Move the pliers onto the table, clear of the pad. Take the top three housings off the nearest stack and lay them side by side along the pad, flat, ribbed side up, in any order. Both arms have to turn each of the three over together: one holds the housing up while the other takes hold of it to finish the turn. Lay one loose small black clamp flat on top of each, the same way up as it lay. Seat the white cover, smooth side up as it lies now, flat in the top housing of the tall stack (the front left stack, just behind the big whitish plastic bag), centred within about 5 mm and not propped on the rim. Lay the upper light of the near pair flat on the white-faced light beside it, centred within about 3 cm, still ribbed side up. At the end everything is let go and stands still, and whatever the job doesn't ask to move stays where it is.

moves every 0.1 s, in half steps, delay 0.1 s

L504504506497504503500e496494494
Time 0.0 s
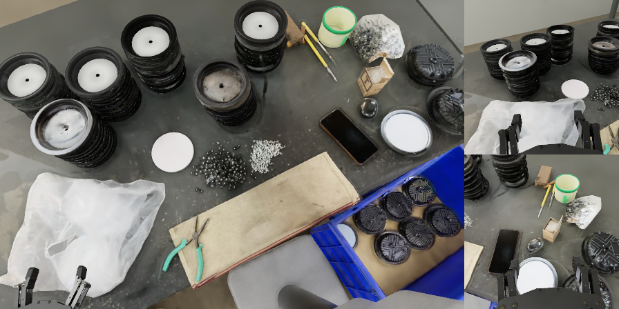C571 R626629334441558557569500572072e688627229 L428630247497527596600501503072e472671153

L517518523488512510500e483474481
L535542545474524518500e466448466
L552572557463536525500e451422459
L568602559456546527500e443400462
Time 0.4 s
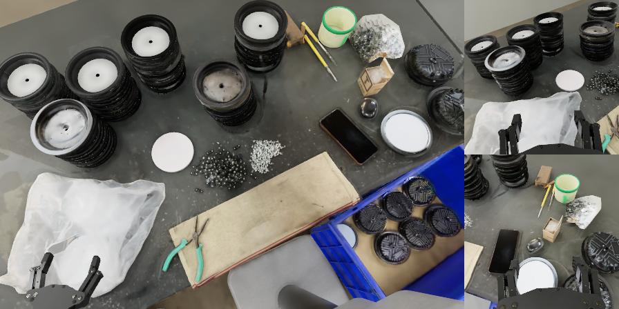C571 R626629334441558557569500572072e688627229 L433636253505538592599511490072e467664149

L581630551451552523500e439386475
L590650533449554518500e439380493
L593660508451554512500e443382511
L588656485455550507500e452394527
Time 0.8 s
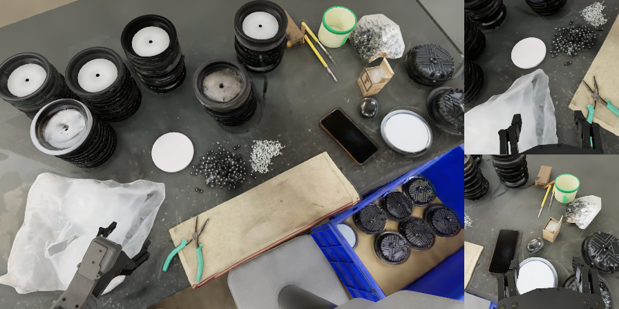C571 R626629334441558557569500572072e688627229 L451662262528567568585516449072e455642146

L576638468459540502500e461412537
L558604464468530499500e472436535
L535562474482518498500e485462524
L512526490492506499500e494484511
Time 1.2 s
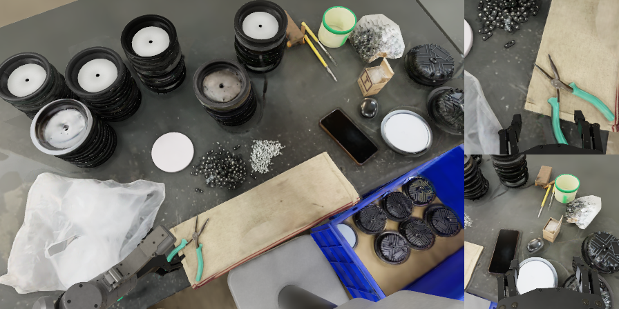C571 R626629334441558557569500572072e688627229 L465686257542581540568501426072e448626151

L501508498
hold
hold
hold
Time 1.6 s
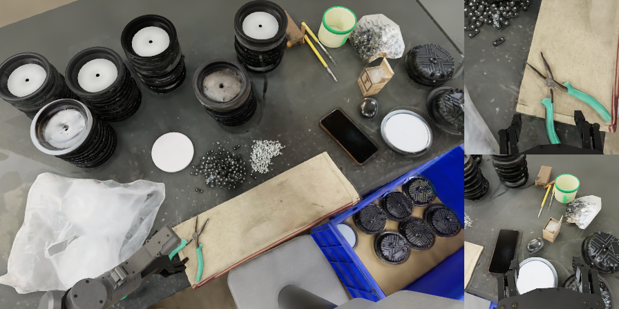C571 R626629334441558557569500572072e688627229 L466688256543582538566499425072e447624152

L499502502500500500460
L502506501500500500460
L503506499500500500470
L505506498500500500490
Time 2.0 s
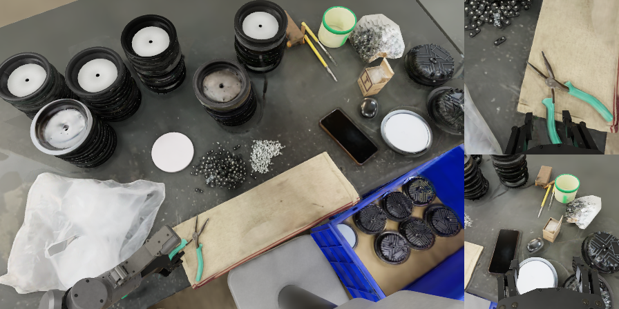C571 R626629334441558557569500572072e688627229 L466688256543582538567500425037e447624152

L507508498
L507510498
L507508498
L507508498
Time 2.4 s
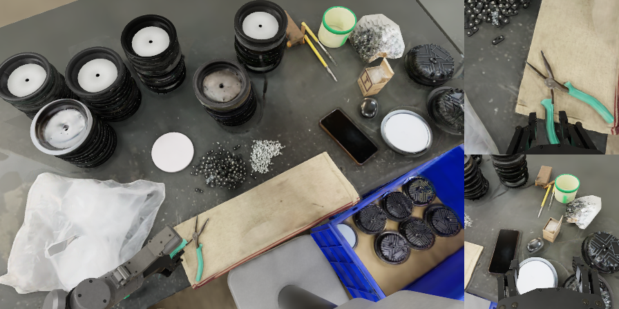C571 R626629334441558557569500572072e688627229 L467690256542582538567500426031e447624152

L509508499
L509508499
L507506498
L504506499
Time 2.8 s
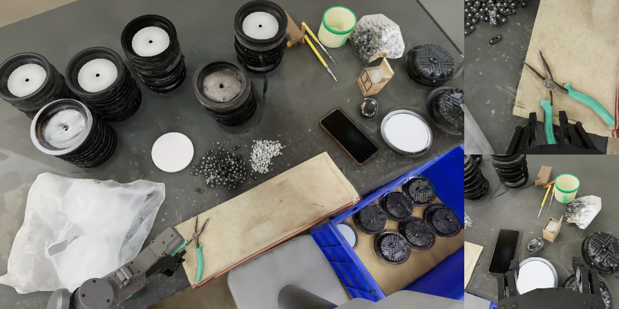C571 R626629334441558557569500572072e688627229 L467691256542582538567500426031e447624152

L504506499
L503508499
L503508499
L503510499
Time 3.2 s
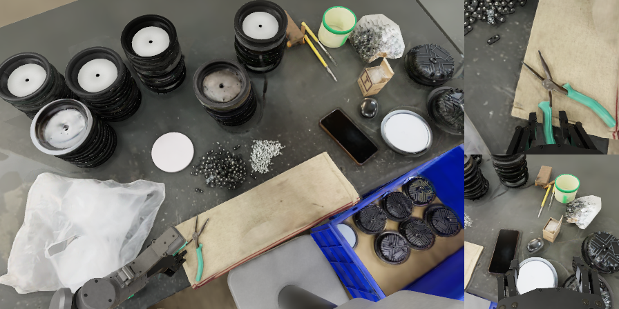C571 R626629334441558557569500572072e688627229 L468692256543582538567500426031e447624152

L502506501
L500506500
L500508500
L501510498
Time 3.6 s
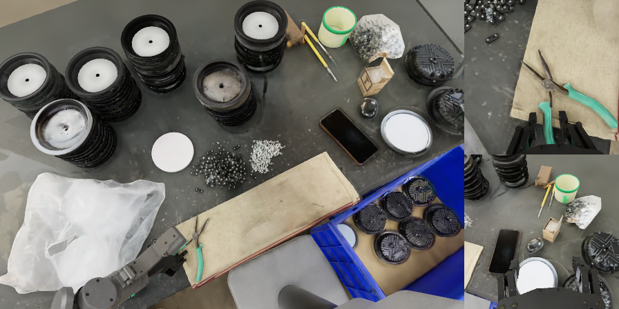C571 R626629334441558557569500572072e688627229 L468693256543582538567500425031e447623153

L501510498
L500500500
L500500500
hold
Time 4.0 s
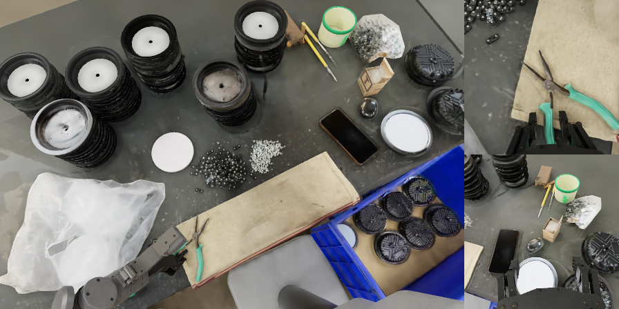C571 R626629334441558557569500572072e688627229 L468694257543582538567500425031e447623153

hold
hold
hold
L501500496502500501469
L500500494502500501469
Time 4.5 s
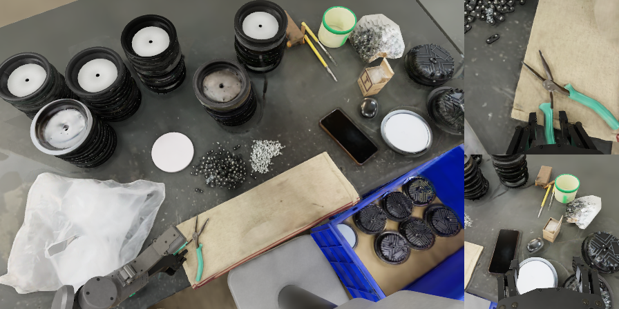C571 R626629334441558557569500572072e688627229 L468694257543582538567500425024e447623153

L504498495501502498482
L503496499501502498488
L502498501500500500488
L502498501500500500488
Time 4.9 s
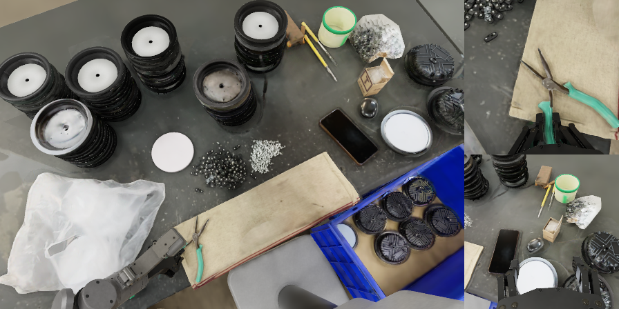C571 R626629334441558557569500572072e688627229 L468694256543582538566500425013e448624152

L494484493
L487470484
L483472488503484499490
L484480490503470499490
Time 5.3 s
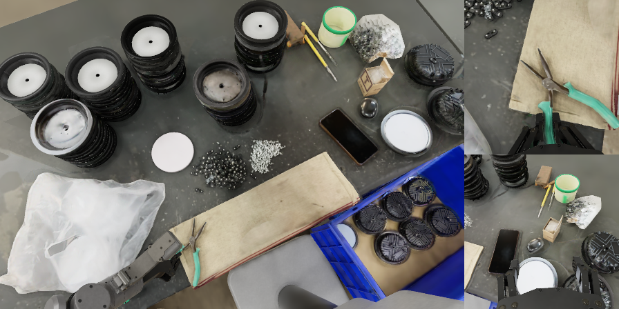C571 R626629334441558557569500572072e688627229 L466691253542582538568499427013e449628149

L490486488503466499490
L488486487502466501490
L488486487502466501490
L488486487502464501490
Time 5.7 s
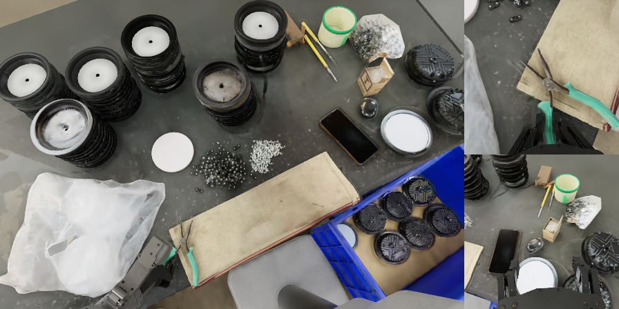C571 R626629334441558557569500572072e688627229 L462688251531582548584499446013e456638141

L488488487503464499490
L488488487503466499490e534522472
L487494484502482501490e523502477
L482504479
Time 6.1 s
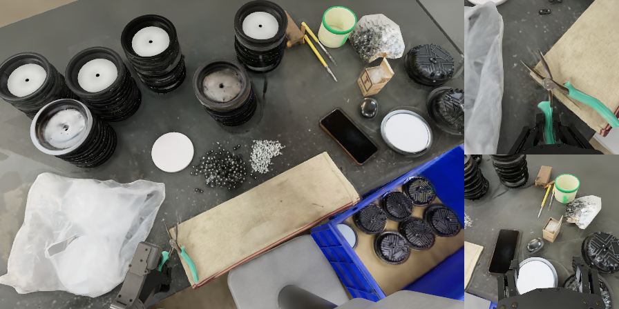C571 R626629334441558557569500572072e688627229 L459686248519582555595500467013e463643136

L480508478
L480508478
L480508478
L483508481
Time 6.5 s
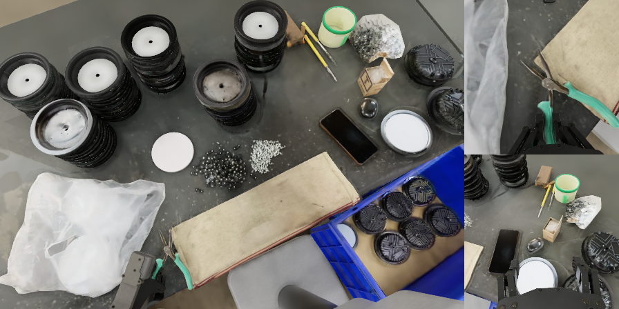C571 R626629334441558557569500572072e688627229 L456688244518582555595500468013e466643133

L483508483
L485506484
L485506484e507486488
L486506486e506484489
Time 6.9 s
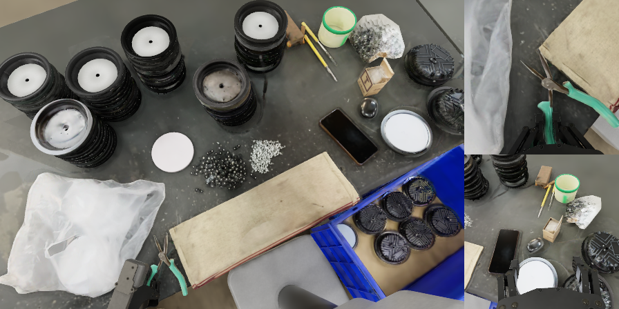C571 R626629334441558557569500572072e688627229 L453689240519582555595500468013e468642131

L486506486
L490504488
L490504488
L489504490
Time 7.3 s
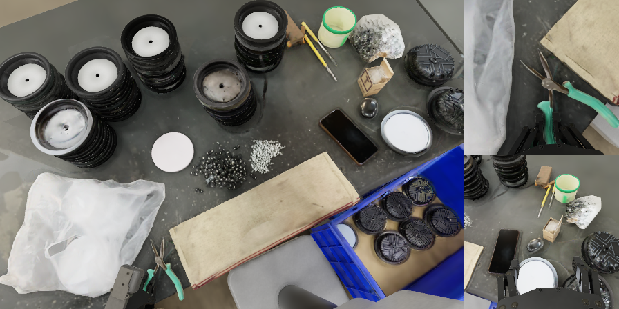C571 R626629334441558557569500572072e688627229 L450690238518582555595500468013e469641129

L490502492
L492502493
L493502491e503486492
L496502494e500484494
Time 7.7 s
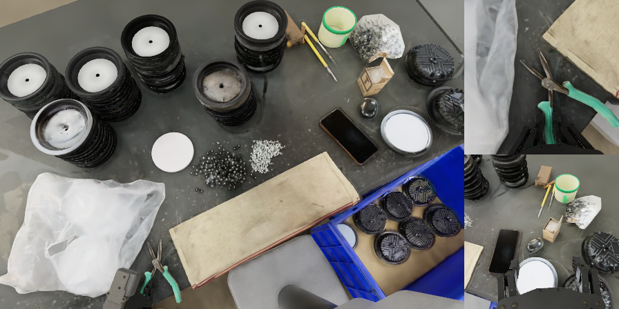C571 R626629334441558557569500572072e688627229 L449691237519582555595500468013e470640128

L495504496
L496504499
L496506499
L499508497
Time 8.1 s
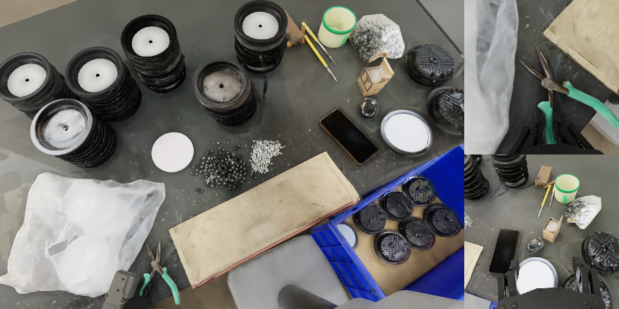C571 R626629334441558557569500572072e688627229 L448692236518582555595500468013e470638128

L497508497
L495508496
L495508496
L497508497
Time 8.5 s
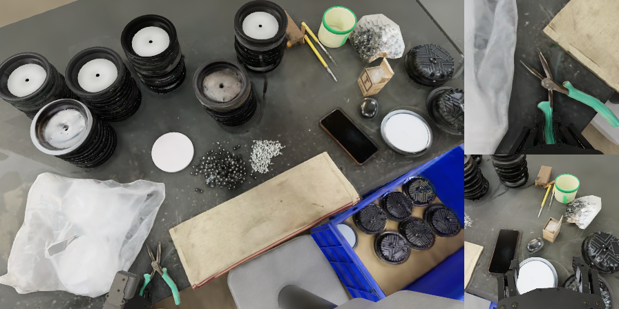C571 R626629334441558557569500572072e688627229 L448693235519582555595500468013e470638128

L497508497
L497508497
L496504499e499490497
Le499490497
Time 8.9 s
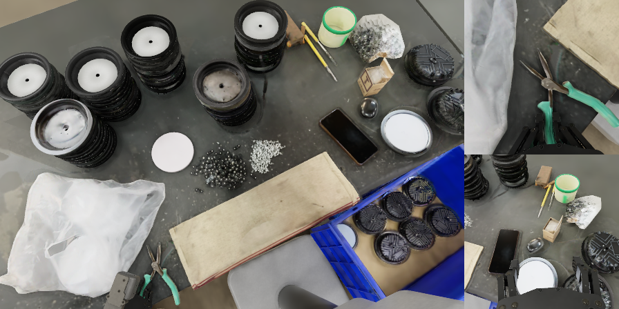C571 R626629334441558557569500572072e688627229 L448695235519582555595500468013e470638127

hold
hold
hold
L498498499500500500519
L498496499500500500519
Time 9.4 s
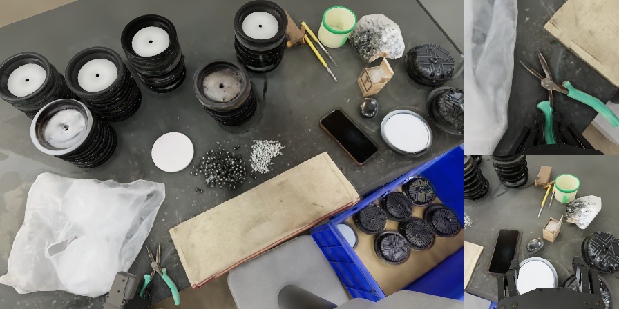C571 R626629334441558557569500572072e688627229 L448695235518582555595500468014e470637127

L500494500500500500515
L503492499
L504472501
L507452505
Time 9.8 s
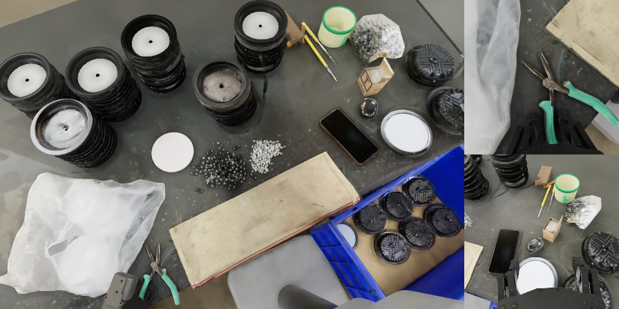C571 R626629334441558557569500572072e688627229 L447693235518582555595500469030e470637127

L512434526510500497500
L517426542521500495500
L518422549524500494500
L519424547524498494500e493510508
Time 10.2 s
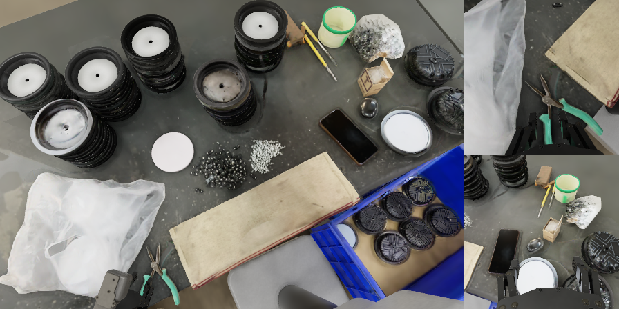C571 R626629334441558557569500572072e688627229 L450680241521576562595499469030e469639128

L516422549524498494500e492508510
L517424547521500495500
L517424547523500496500
L519422547524500494500
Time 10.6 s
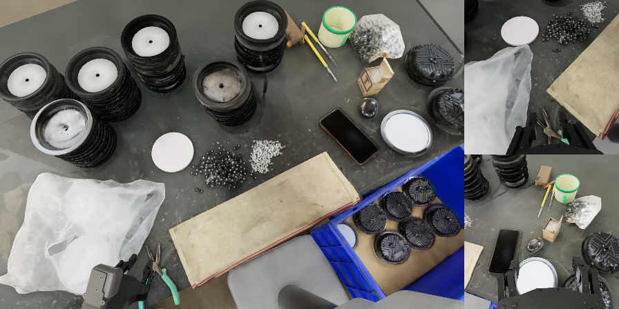C571 R626629334441558557569500572072e688627229 L453664250524563574595499470030e467641131

L513456528512500496500
L505488508
hold
hold
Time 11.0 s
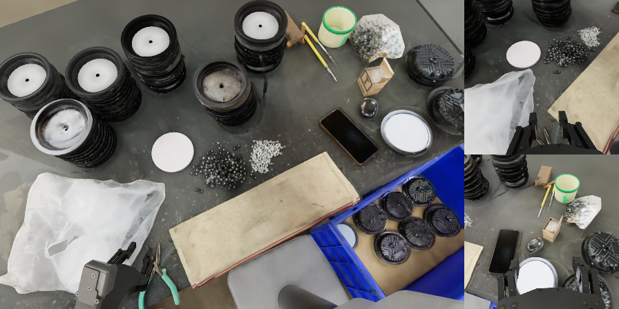C571 R626629334441558557569500572072e688627230 L455656255525557578595500470030e466643133

hold
R497500501e499500502
R490504505499496502500e499502508
R479508511499490504500e499504521
R470510517501486504500e498506529
R461514520502484505500e495506537
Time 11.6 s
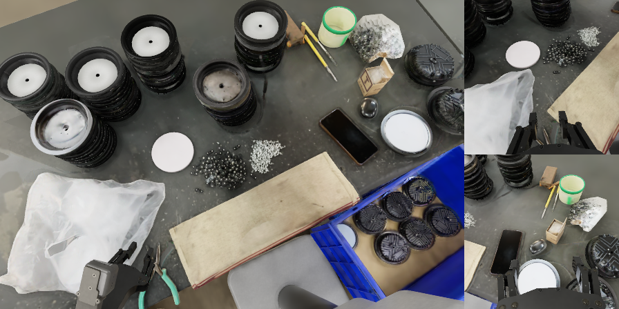C571 R623631335438557553566501575072e687628232 L455656255525557578595500470030e466643133

R454518521501482504500e495504543
R449520524499478502500e492500552
R447522523500474500500e490494556
R449526522501474498500e490490556
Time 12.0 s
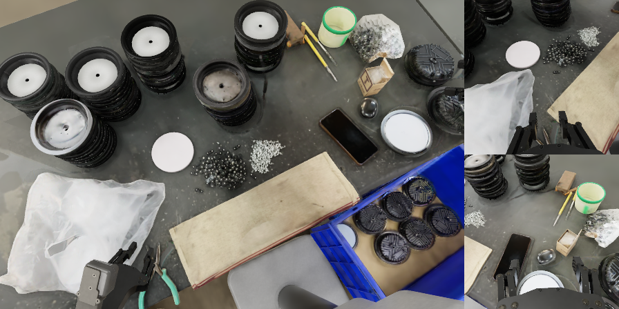C571 R614635340429556543554502584072e686628241 L455656255525557578595500470030e466643133

R454532521502474494500e489484553
R461534520502474490500e487476553
R472536518501476485500e486468550
R488536517502478482500e486462544
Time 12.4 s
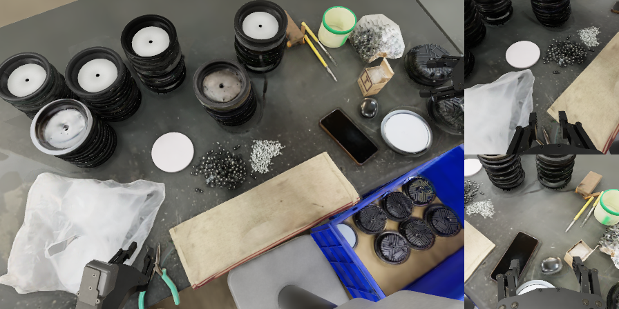C571 R605643343425560530536499593072e684624252 L455656255525557578595500470030e466643133

R505536515502480477500e486456538
R522534515501482475500e486454531
R538538514500484472500e487454525
R551534512500488472500e489452517
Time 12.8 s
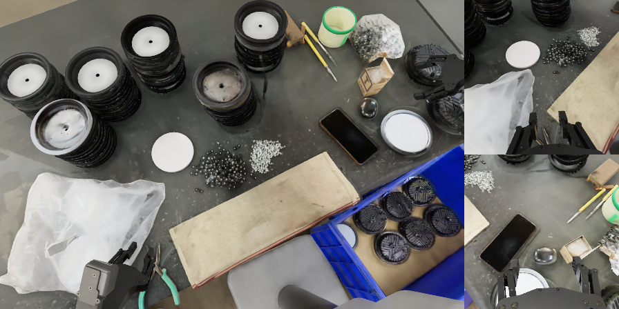C571 R607650346433571520521493597072e681615259 L455656255525557578595500470030e466643133

R564522513501490473500e491448507
R578508514504492472500e493446502
R579500512503496475500e495454496
R570500506501498479500e496464494
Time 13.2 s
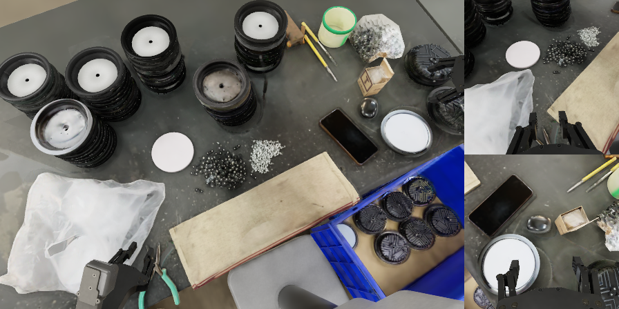C571 R620656347447583515512490599072e679606262 L455656255525557578595500470030e466643133

R563498504502500484500e498472493
R546496502500500487500e498480493
R529494502500500494500e499488497
R513496500e499494497
